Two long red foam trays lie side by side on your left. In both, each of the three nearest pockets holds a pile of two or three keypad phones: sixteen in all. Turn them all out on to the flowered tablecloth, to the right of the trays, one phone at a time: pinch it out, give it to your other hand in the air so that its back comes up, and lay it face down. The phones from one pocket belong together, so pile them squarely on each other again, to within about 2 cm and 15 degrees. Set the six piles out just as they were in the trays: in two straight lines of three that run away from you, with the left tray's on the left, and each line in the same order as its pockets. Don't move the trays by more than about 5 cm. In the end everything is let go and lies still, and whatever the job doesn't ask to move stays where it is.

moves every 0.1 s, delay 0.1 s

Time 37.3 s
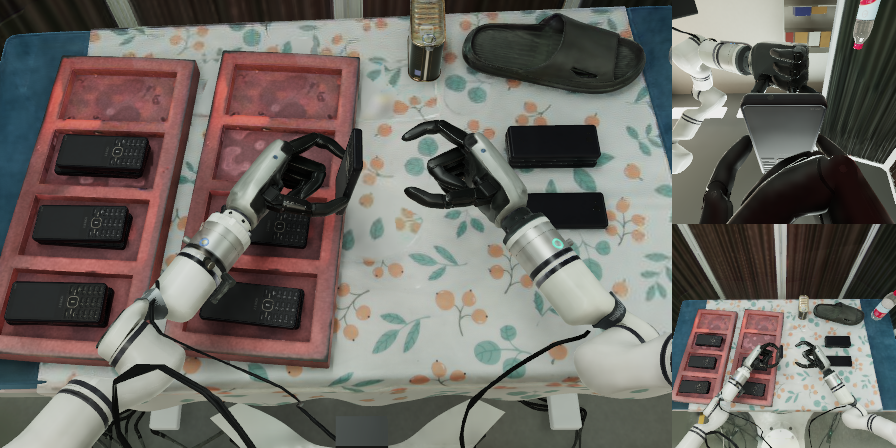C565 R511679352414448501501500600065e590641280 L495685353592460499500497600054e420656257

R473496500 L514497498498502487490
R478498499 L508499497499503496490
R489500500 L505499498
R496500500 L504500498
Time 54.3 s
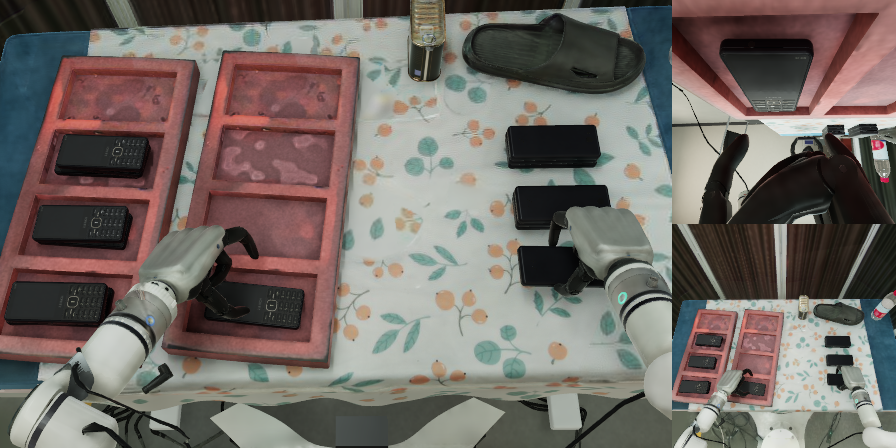C565 R564716333445583501501500600054e606620279 L461707325575566490514499599067e413648226

R502520498 L496518495500499514500
R502510499 L498510498500499507500
R502504498 L499504498e502501499
L498501499
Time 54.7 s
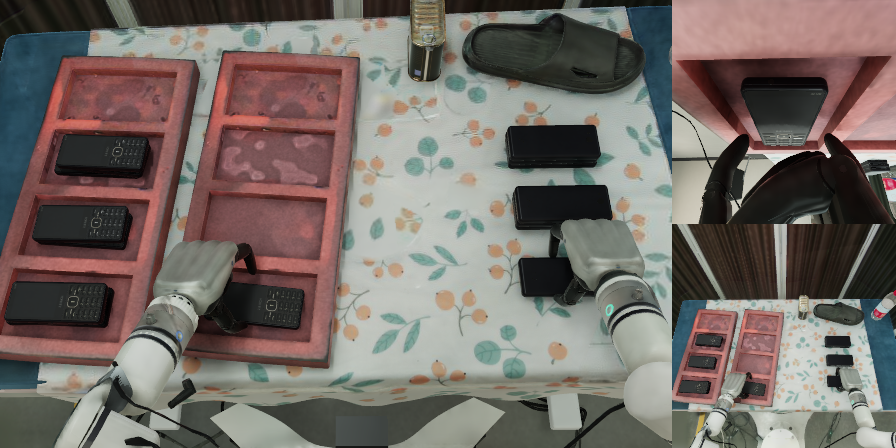C565 R565720333446584500502500600054e604625280 L461711324567574491513500599067e421650223

L498502499
hold
hold
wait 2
R500500500500500500514 L499507500500500500492
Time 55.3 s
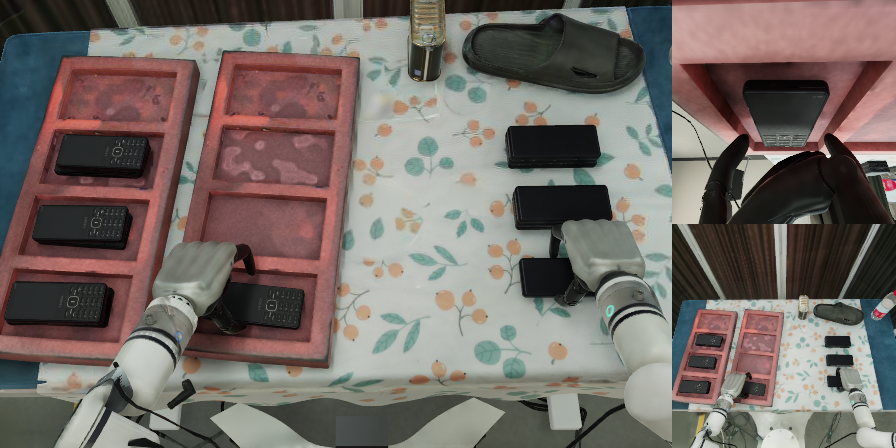C565 R565721333446584500502500600054e604625279 L460711324567574491513500599067e421650224

R500501500500500500514 L499513500500500500492
R500499500500500500521 L500511501500500500490
R500498500500500500516 L500506501500500500492
R499489501501500506509 L500503501501500500484
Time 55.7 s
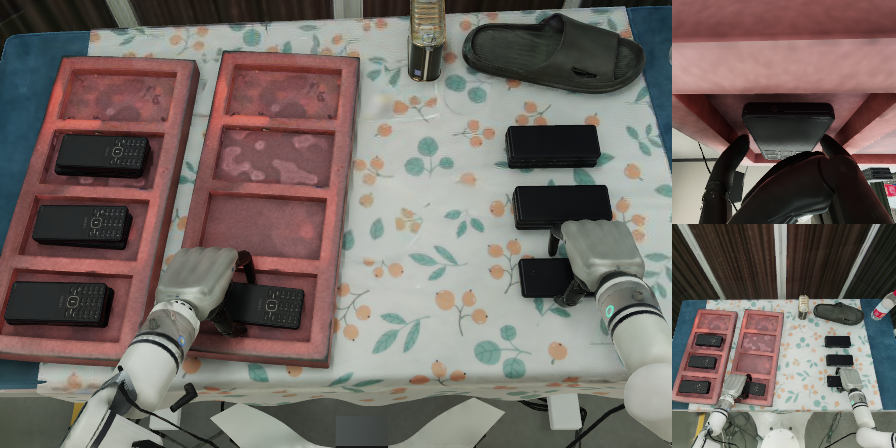C565 R564720332446584500502501600064e605624279 L460716324566574490513501599058e421651224

R499480502501500513505 L501501501501500500486
R496470504500500520500 L501501500500500500493e493499504
R492463507500500526500 L500501500500500500493e491498505
R487462510501500527500 L500496500500501501493
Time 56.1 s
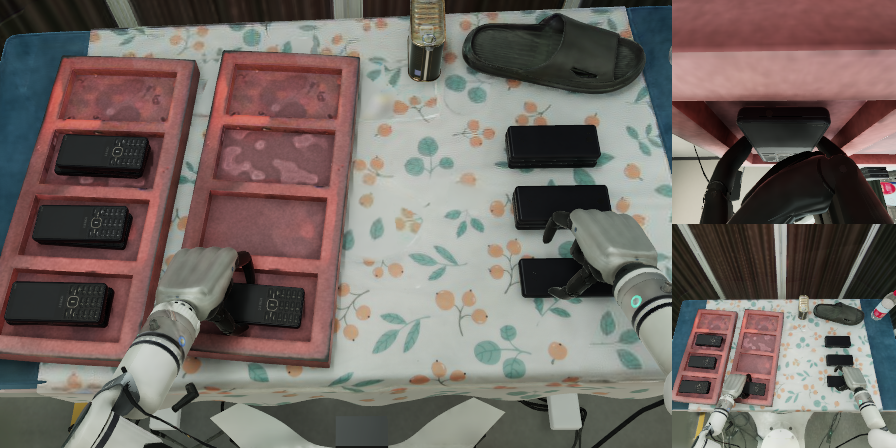C565 R559708334422562502502500600065e610617275 L460716324567574491513500599054e420650224

R486465510500499525500 L500490500
R481467511500499525500 L504477503500500492490
R480469513501500524500 L508467506499500485490
R477472513501500524500 L513459514499499476490e457483523
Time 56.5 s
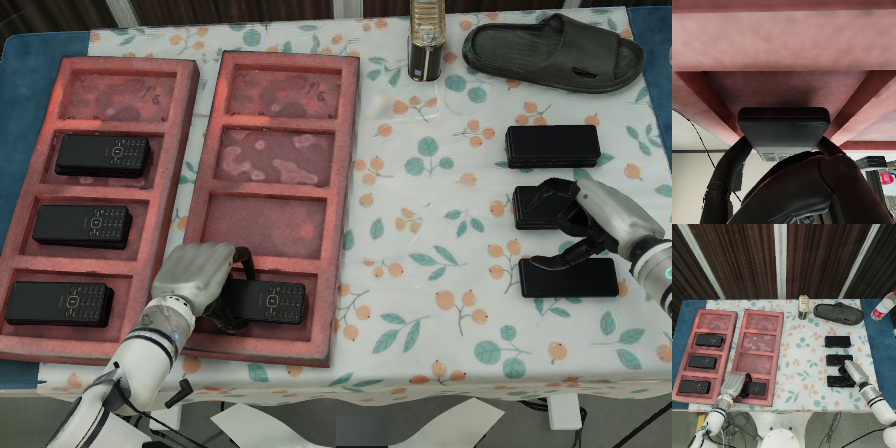C565 R550693339403526502502501600065e613613272 L461708325574566491512500599054e413648228

R473473513501499524500 L520456520499499468490
R470474513502499524500 L525458525500500467490
R468474514502500524500 L528461527498499466490
R465475513501500523500 L532463528498499465490
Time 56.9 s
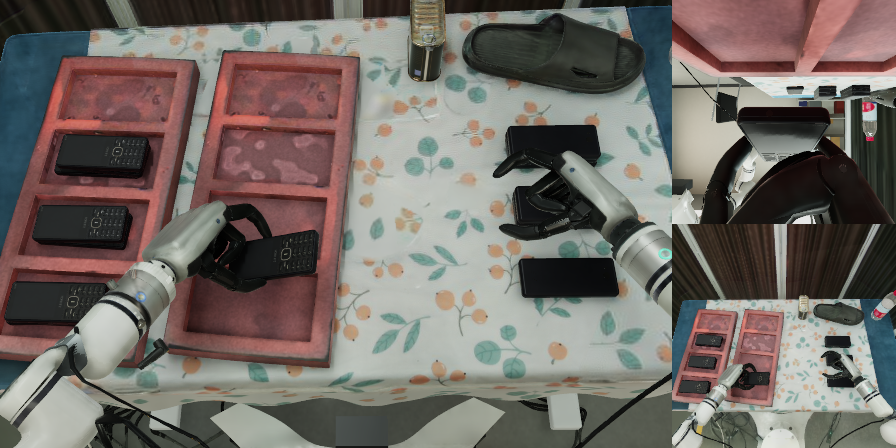C565 R539682344401489502502502600065e610619273 L471692334597522492508499600054e402644238

R463476512502500523500 L534465529499499465490
R461477512502499523500 L537467529499499465490
R461480511501499522500 L540468528499499464504
R459481511501500517500 L540473524499498464500
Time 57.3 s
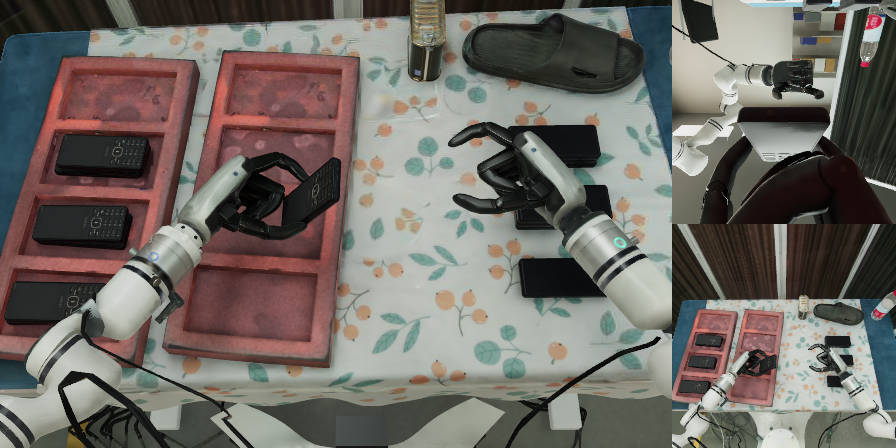C565 R524673349410457502501501600065e603629277 L485679346596472495504498600054e407648251

R457483509501500512500 L539478520499498464500
R459486507500500507500 L533485512499499472500
R462490505 L527490506500500479500
R470493503 L514494503500500489500
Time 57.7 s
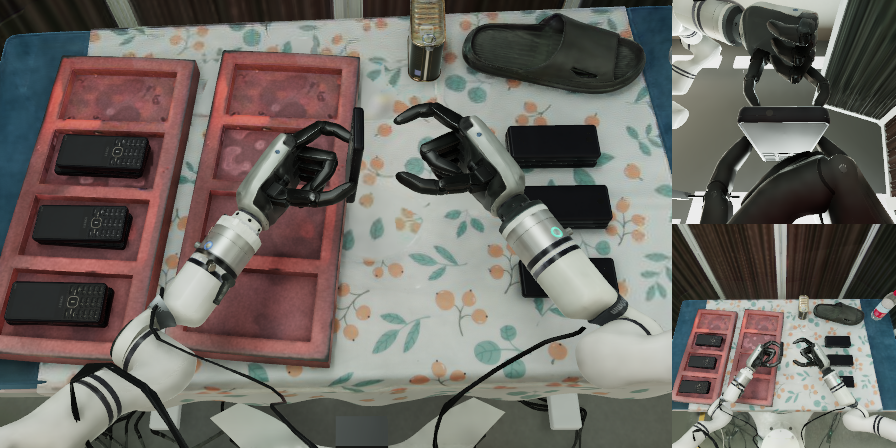C565 R508668352414448502502501600065e595636281 L497674352576435499501499600054e419654261

R477495501 L506497500500500497500
R488499500 L500497500
R495499500 Le498498504
Le498498504
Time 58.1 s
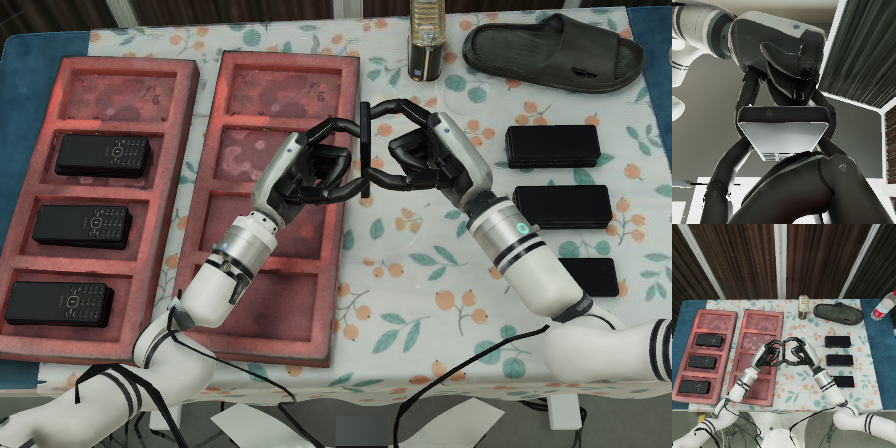C565 R502667352415447502501501600065e592638282 L499673352575434499501500600054e421655265

L501498500
hold
hold
hold
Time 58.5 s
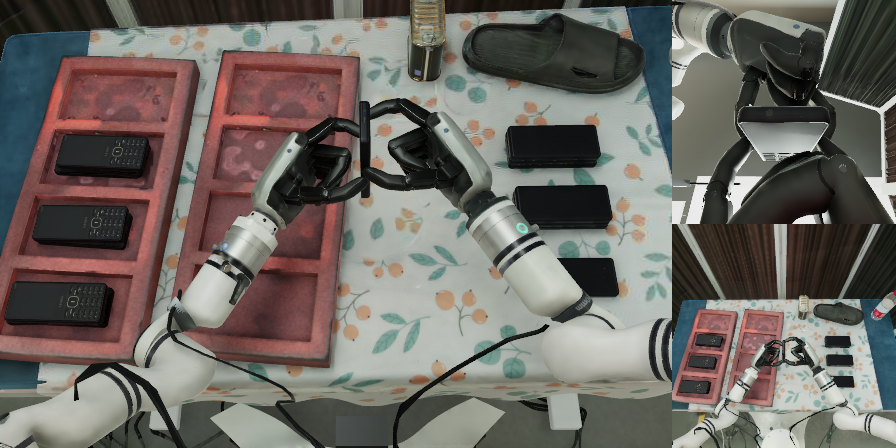C565 R502667352415447502501501600065e592638282 L499673352574433498502499600054e421654265

hold
hold
hold
R499499500500500500469
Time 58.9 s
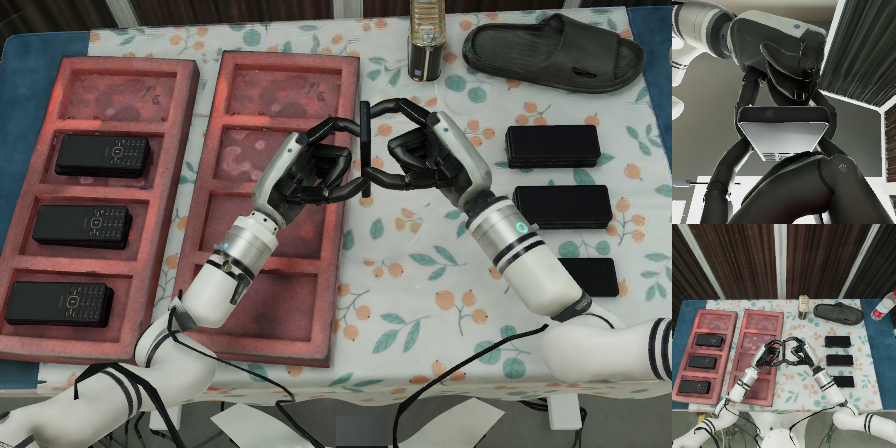C565 R502667352415447502501501600065e592638282 L499673352574433498501499600054e421654265

R499499499500500500469
R499499499501499500486
R499499499500499500492
R499500499500500500492 L500500500500500500528
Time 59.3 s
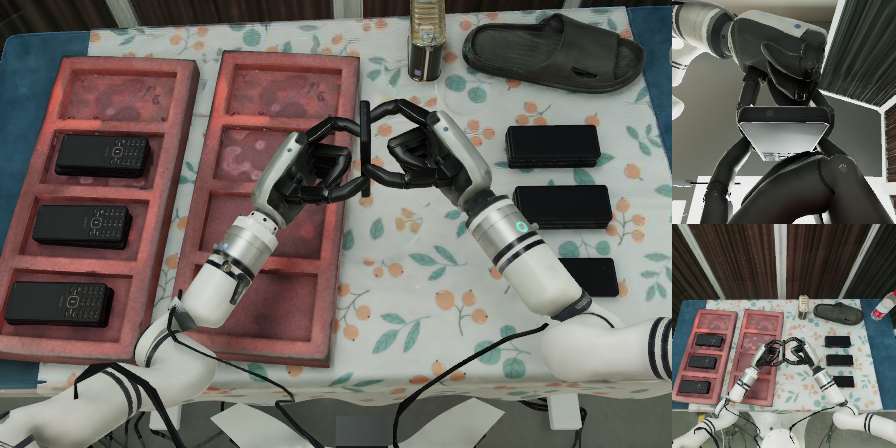C565 R502667352415447502501501600054e592638282 L499673353574433498501499600054e420654266

R500500499500500500492 L500500500500500500528
R510502498500500494490 L490501501500500506513e483492503
R521504498500500489490 L479502502501500512505e470486501
R538510495500501482490 L463505507500500519500
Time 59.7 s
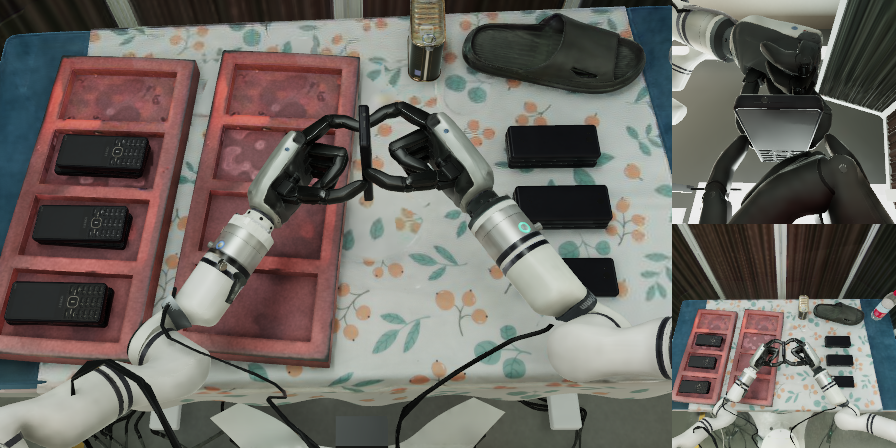C565 R505668351411454501501501600054e596633281 L496673353580440497502498600067e414651266

R546516491500501475490 L454509510500500526500
R549520489499501473490 L443510515500500528500
R547520488499500474490 L439512516501500528500
R545523487499500474490 L439514517501500529500
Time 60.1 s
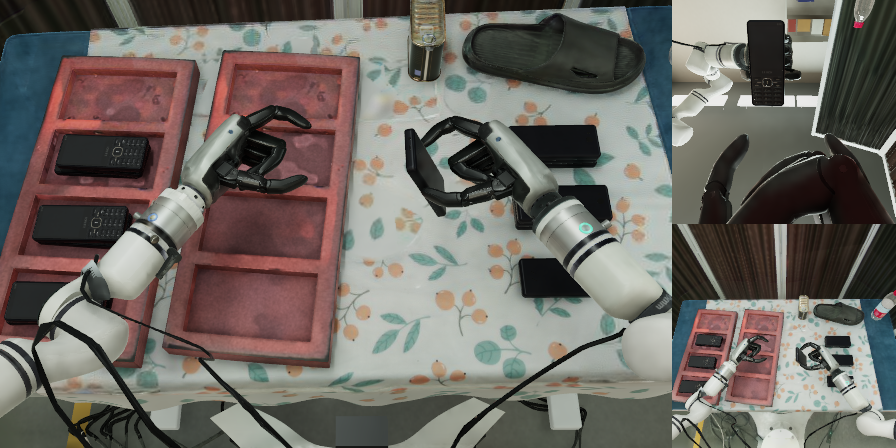C565 R523676347400490501501500600054e606620278 L474677358597474497503498600067e399639266

R545525488499501474490 L441513517501501529500
R543526487499501474490 L442514518502501529500
R542527486499501474490 L442515518502501529500e486470510
R540527487499501475490 L442517518501500529500
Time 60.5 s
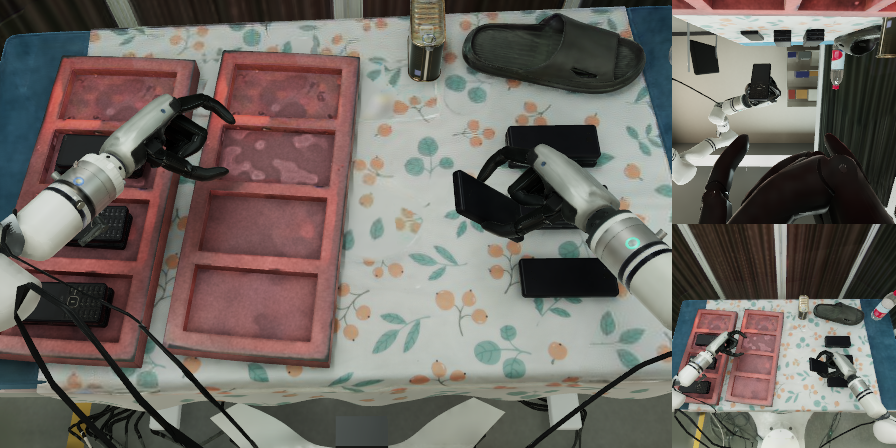C565 R541688341405530501501500600054e611610277 L451683365599515495505498600067e390625270

R538528488499501475490 L441517519502501530500
R535531488500501475490 L443518519501501529500
R533533488500501474490 L444519519501500529500
R527534489499501475490 L445521519501500528500
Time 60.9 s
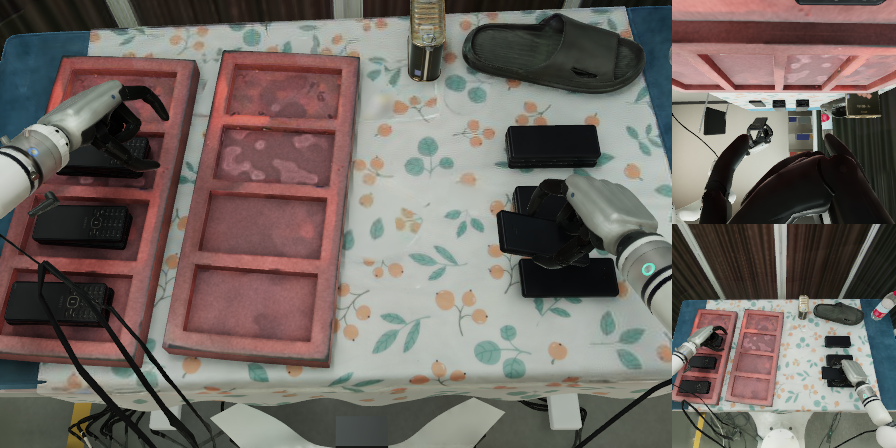C565 R557701336424565501502500600054e609610279 L427691372584555495507499600067e388618275

R522533491499500476490 L445523519501500528500
R515530493500500481490 L452524516501501528500
R510527495500501486490 L460525514501500527500
R505522498500501493490 L475523510501500521500
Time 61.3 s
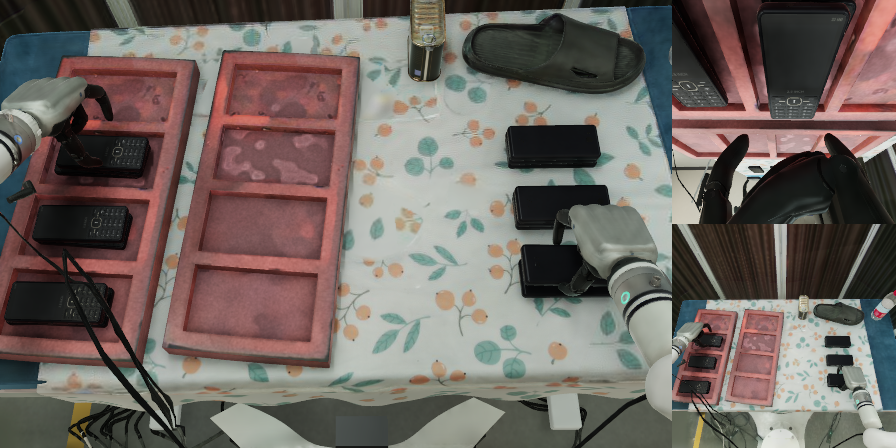C565 R565714333446584501502500600054e605618282 L407700379554584495509500600067e392620279

R501517500 L486522505501499515500
R501509500 L496513502500500507500
R501504499 L499506499e502501502
hold
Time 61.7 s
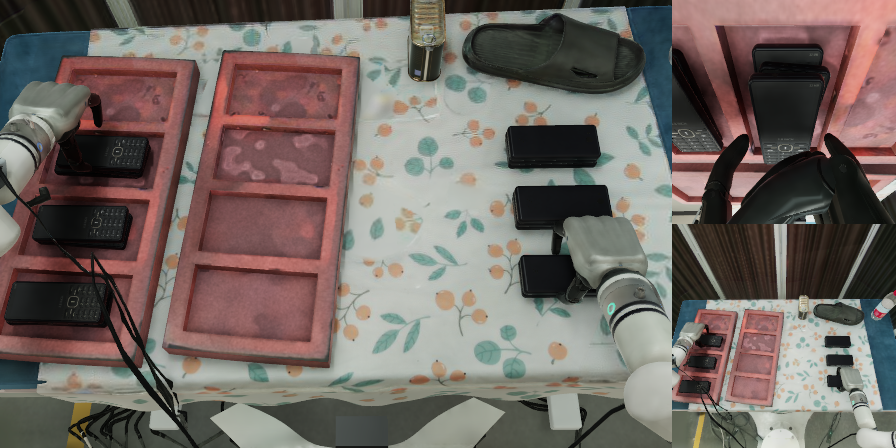C565 R565718333447585501502500600054e603623283 L403706381543590496508501600067e395627280

hold
hold
hold
R501500500500500500514 L500506500500500500495
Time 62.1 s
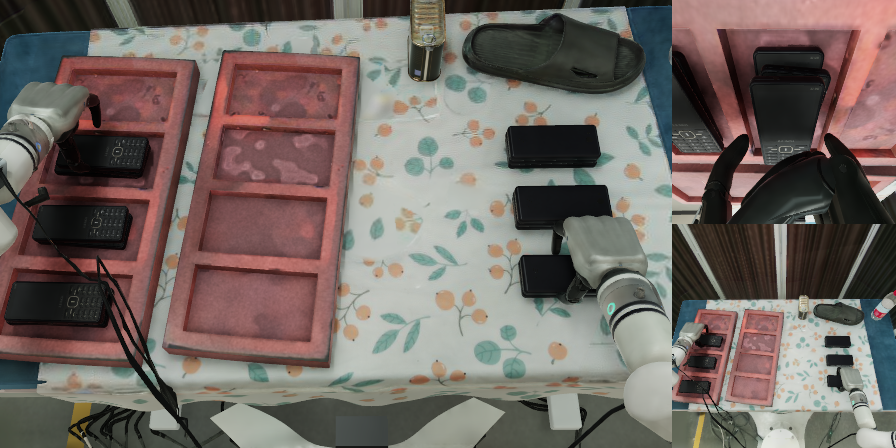C565 R565718333448585501502500600054e603623283 L403706381542591496508501600067e396627280

R501501500500500500514 L500513500500500500495
R501499500500500500521 L502513500500500500488
R501497500500500500516 L503508500500500500489
R500491500500500505509 L502504501500500500482
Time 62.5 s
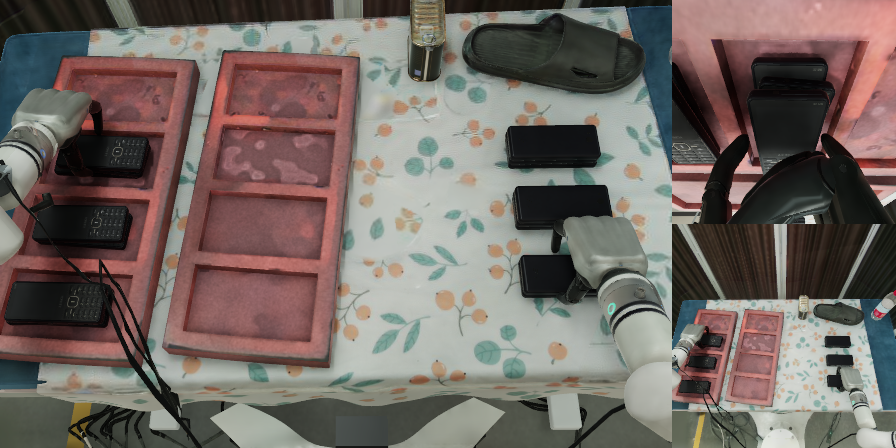C565 R565718333447585501502500600064e604621282 L403710381542591496508501600058e398629280

R500485501500500510505 L501502500500500500486
R497477503500500516500 L501501500500500500493
R493472505500500522500 L500502499500500500493
R490472507500499522500 L500496499500500500493
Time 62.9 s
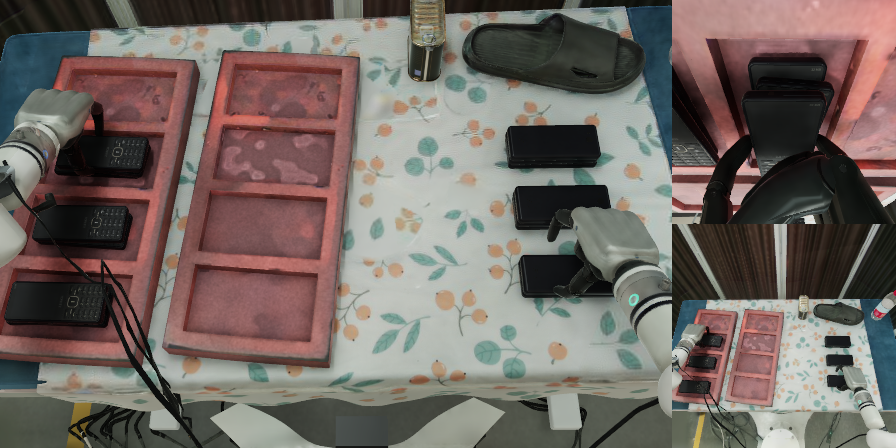C565 R561708334427568502502500600065e608615279 L403710381542591496508500600054e397629280

R490475507500499521500 L500491499
R486477509501500521500 L509478497500500494490
R484479510501500520500 L518470493500499489490
R480481510500499520500 L534469487499499482490
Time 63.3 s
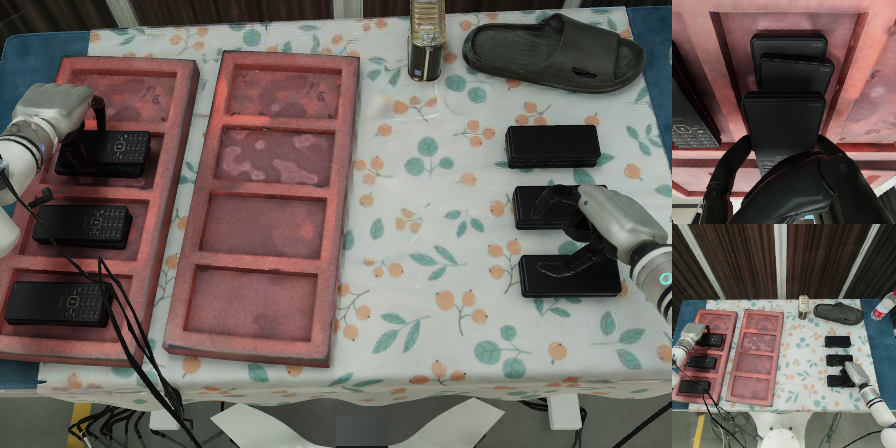C565 R553698338408540502502500600065e611611275 L408702380549587496508500600054e394625279

R479483511500499520500 L547473482498499476490
R477485510501499519500 L555479480498500474490
R475486510501500519500 L557482480499499474490
R473486510501500520500 L559485480499499473490
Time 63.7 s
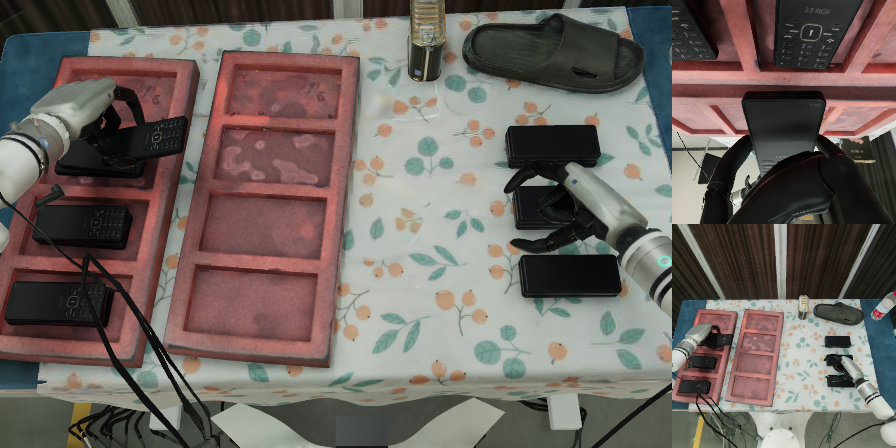C565 R544690342401510502502501600065e610616275 L429693373577564495507499600054e390622274

R472486511501500520500 L560487480499499472490
R470487511501499519500 L561489480499499473490
R469488510501499519500 L562489480499499472490
R468489509501499518500 L563490480499499472490
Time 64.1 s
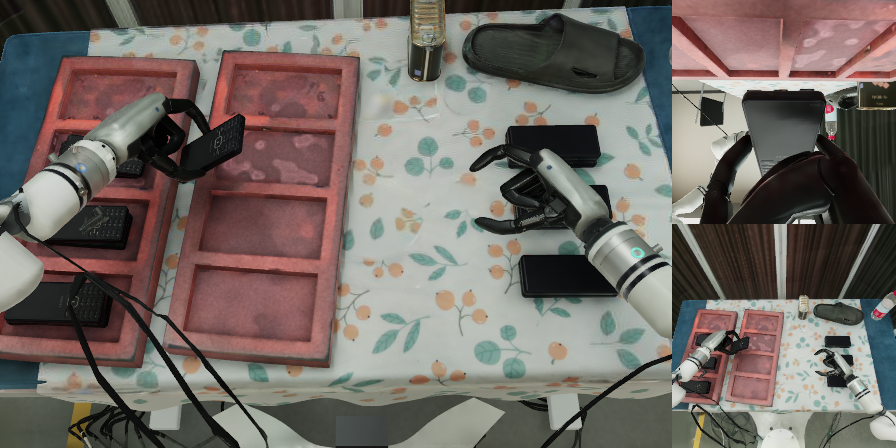C565 R532684346402480502501501600065e605625277 L454688364595530495505498600054e393632267

R468490509501500518500 L562491481499499472490
R467491509501500518500 L563491482498499472490
R466492508501499518500 L563492482498499472490
R465493506501499513500 L558494484499499472490
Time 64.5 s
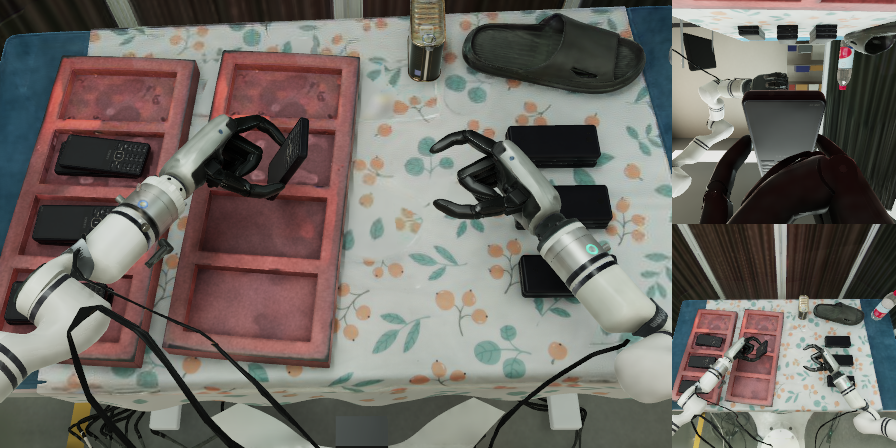C565 R519680350411454502501501600065e596635280 L480685357600491496504498600054e405646261

R464494505501500509500 L554495485499499472490e546530489
R467494505500500506500 L541496490499499478490e540522493
R470496504 L532498493500500485490
R477498502 L515497498499499491490
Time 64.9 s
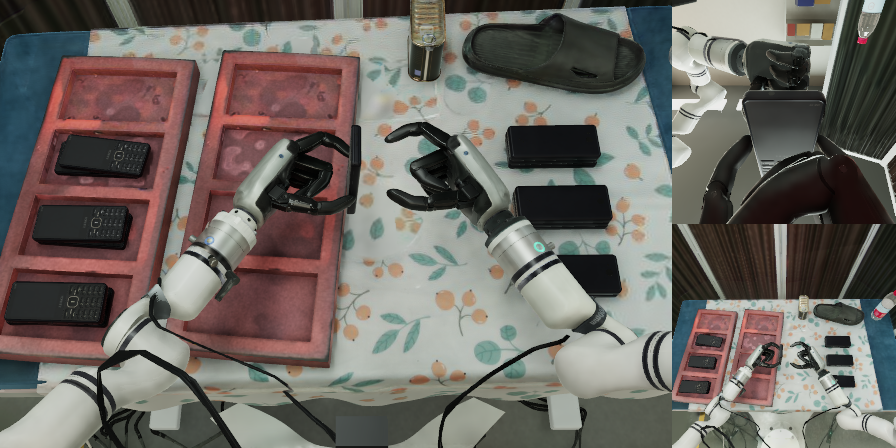C565 R507678352415448501501500600065e587642282 L497684353592460498502499600054e418655258

R482499500 L506498499
R491500500 L500498500
R496500500
hold
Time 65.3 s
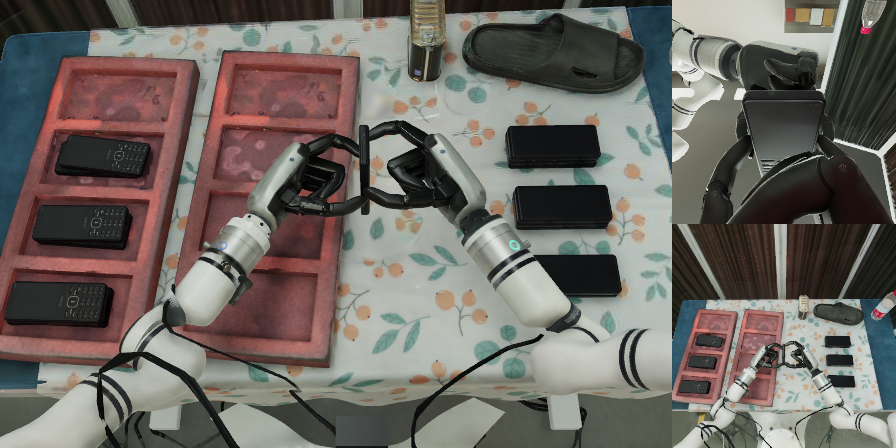C565 R502678352415447501501501600065e585643283 L499684352591458498502500600054e420655259

hold
hold
R499499500500500499469
R498499500500500499469 L500499500501500500504
R499499500500500500488
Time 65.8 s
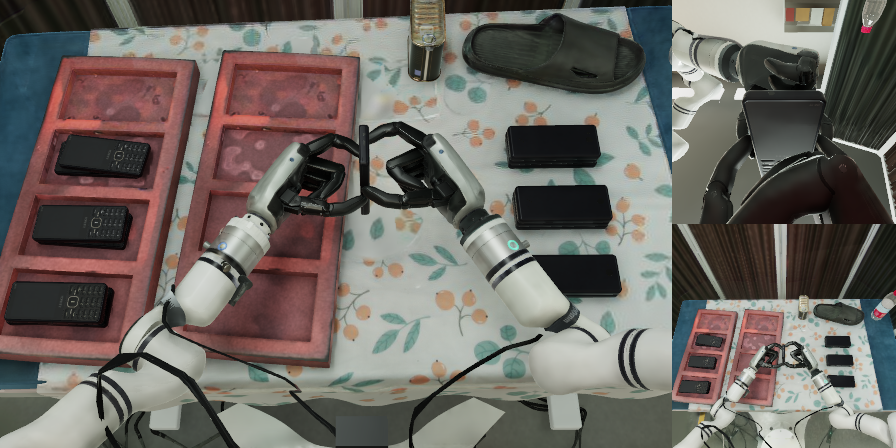C565 R502678352415447501501501600054e585643283 L499684352591458498502499600054e420655259

R499500500500500500492
R500500500500500500492 L501500500500500500528
R500500500500500500492 L501500500500500500528
R507501501500500495490 L490501502500501505513
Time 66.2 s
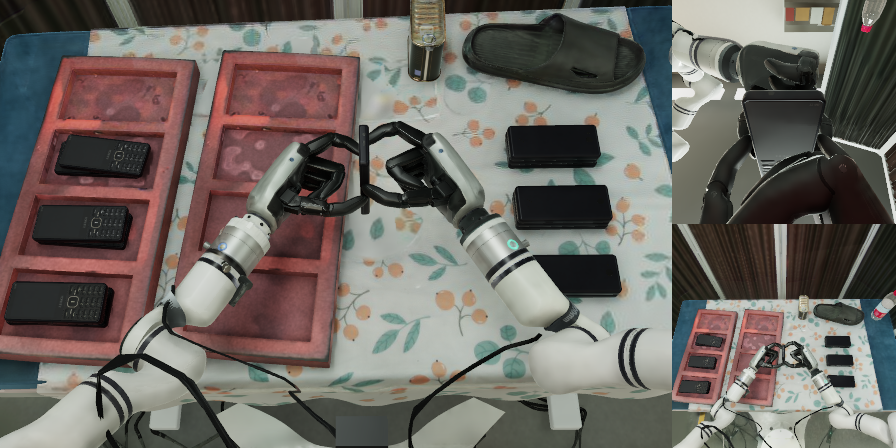C565 R502678352415448501501501600054e586642283 L499684353591458499501499600066e418655259

R514502503500500489490 L481502503501501510505e478490502
R524507512500500481490 L464504507502501518500
R527512519499500476490 L455506509501501522500
R524514523499500474490 L444508514501501525500
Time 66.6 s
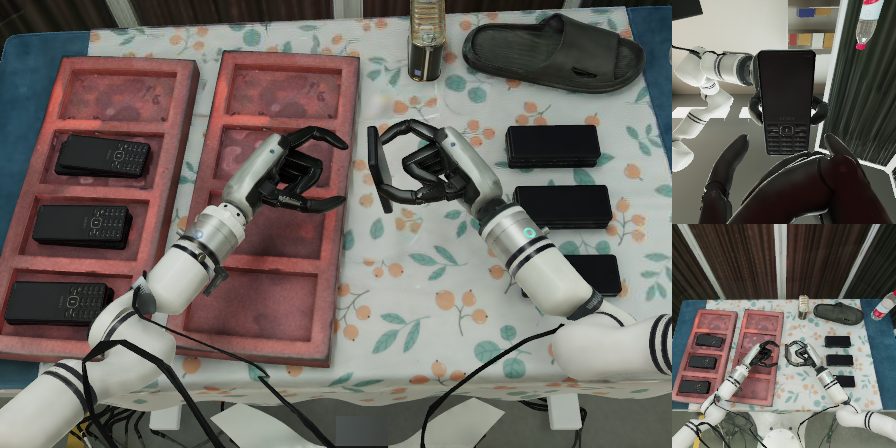C565 R510683356404472502501501600054e592635285 L487684355598478495504497600067e409649261

R518516523500500475490 L440510515501501525500
R515517524500500475490 L439510518502502525500
R513519525500500475490 L441510518502502525500
R510519524499500475490 L441511518502502525500
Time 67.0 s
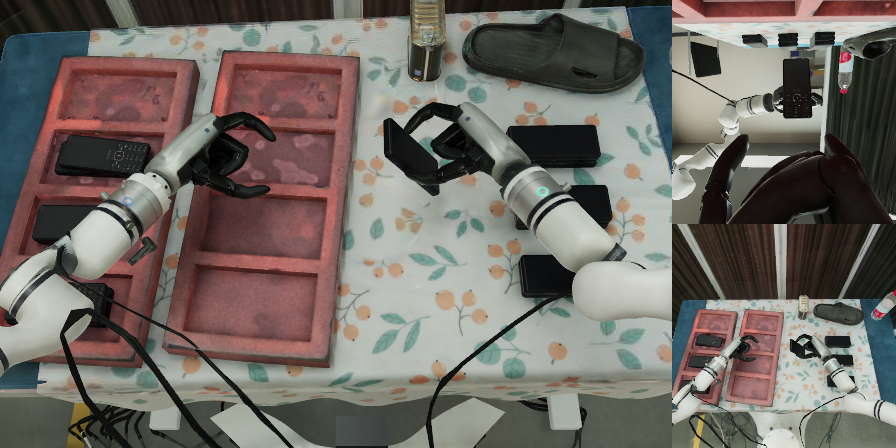C565 R517691366401510502502501600054e592624293 L463688362599513493507496600067e396636266

R509521523499499474490 L441512518502502525500
R507522523500499475490 L440513519502501525500
R507524523501500474490 L441513519502501525500
R505526521500500474490 L441514519502502525500
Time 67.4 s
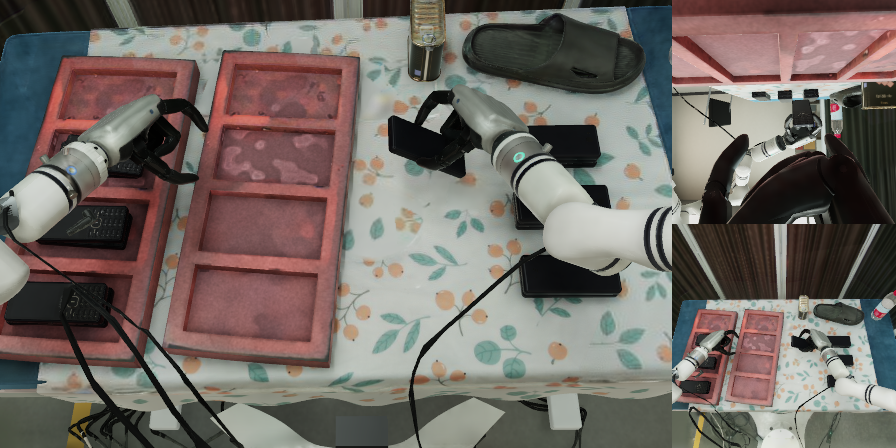C565 R521702375412547502502501600054e580617303 L440692369588546492511496599067e390624273

R502527519500499474490 L442514520502502525500
R501527516500499474490 L443516520502502525500
R500527513500500474490 L444517519502501524500
R497523509500499480490 L450519517502501524500
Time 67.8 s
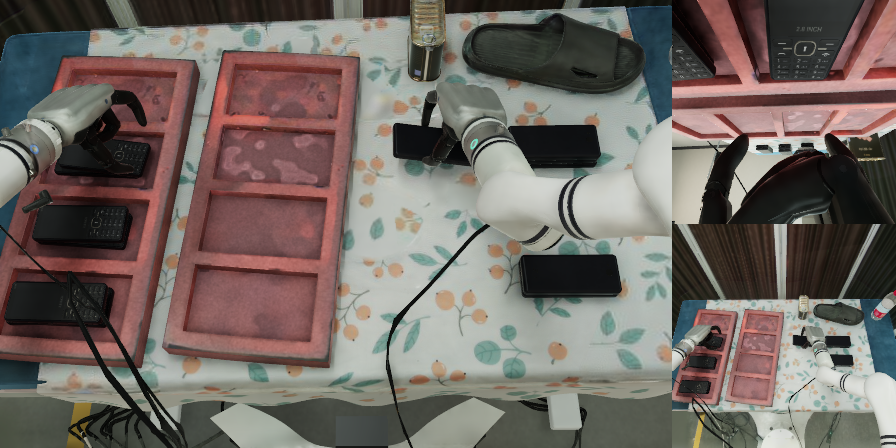C565 R524714382437578501502501600054e562617308 L416699377566574492514498599067e391620279

R496520506501499486490 L457521515502502524500
R499516503501500493490 L473521511501501518500
R498512501 L484520507501500513500
R501506501 L494512503500500506500
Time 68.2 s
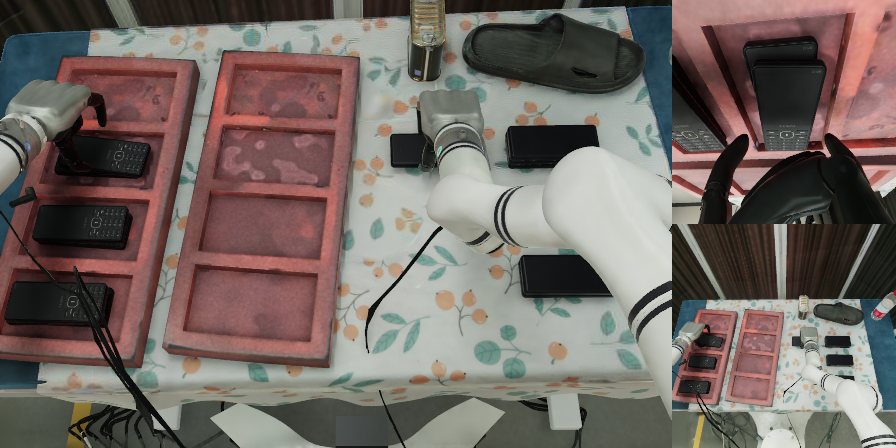C565 R522720383446584501502500600054e551622307 L403707381542590492518500598068e395624282

R502503500 L498504501
R502500500 L498499501
hold
R502500501
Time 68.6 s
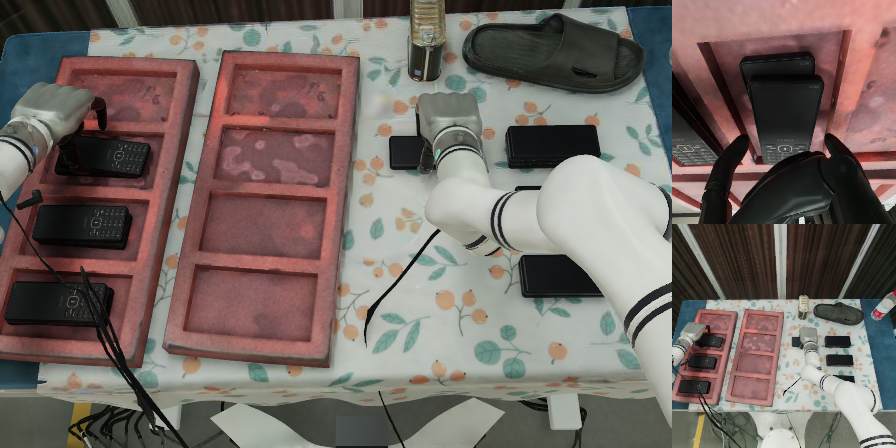C565 R522721383446584501502500600054e550624307 L403708382542590492517501599068e397626283

R503499502
R502500501
hold
hold
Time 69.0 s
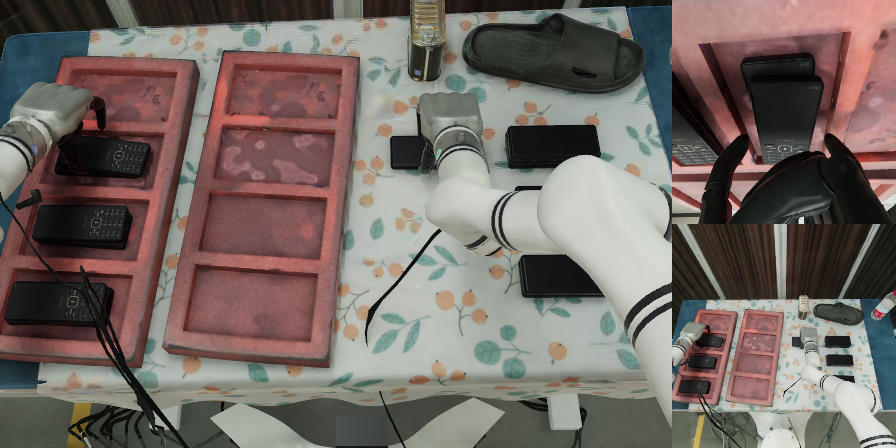C565 R523721383447585501502500600054e550624307 L403708382542590492517501599068e397626283

hold
R500500500500500500514 L500507500501500500495
R500501500500500500514 L500513500501500500495
R500499500500500500521 L501514498500500500488
R500498499500500500516 L500509499499500500489
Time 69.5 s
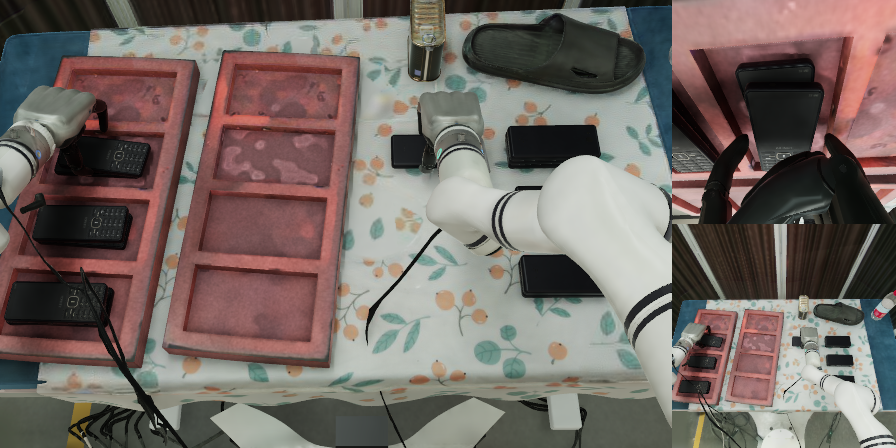C565 R523721383447585501502500600059e551623307 L402712381541591493516500599064e399628283

R499493499500500505509 L501504500500501500482
R499488500500500511505 L501502500500501500486
R503481498500500517500 L501502499500500500493
R504476494500500522500 L500502499500500500493
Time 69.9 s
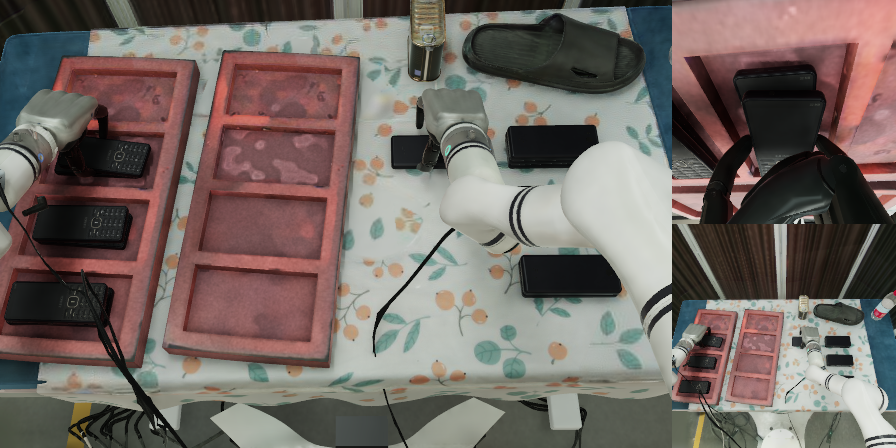C565 R522716383434575501502499600065e559621307 L403712382542591493517500599054e400629284

R505475491499500523500 L500497499500500500493
R505477489499500523500 L500491499
R504477487500500523500 L509478496499499495490
R505479486500501522500 L516469493499499489490
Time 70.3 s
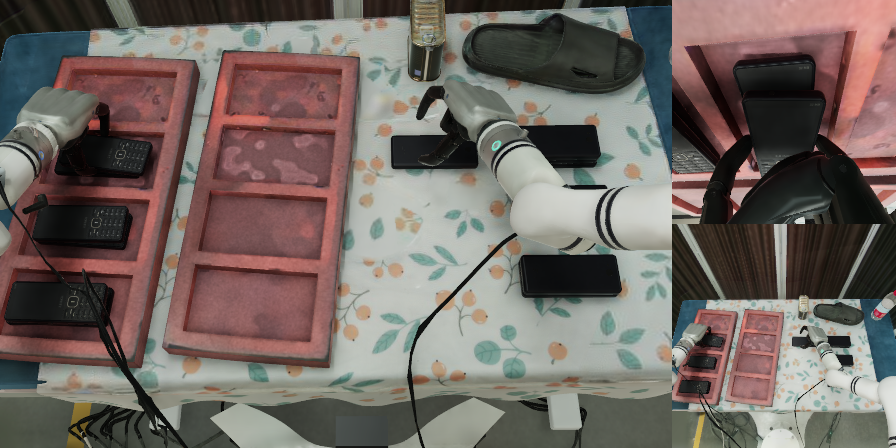C565 R522705378412548501501500600065e578620303 L405708381545589492516500599054e397626282

R503480485500501522500 L533468487499499482504
R502480484500500521500 L545471482498498477500
R502481483500500520500 L555477479497498475500
R501482483500500520500 L555480480497498474500
